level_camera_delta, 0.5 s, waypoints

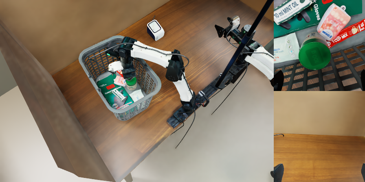R 550 1002 1024, -51 1 86, 85 -12 51, 101. L -64 1001 643, -4 100 6, -28 -7 96, 91. Camera 1194, -1 89 46, 100 1 0

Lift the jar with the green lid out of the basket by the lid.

R500500500 L510523501493489493499
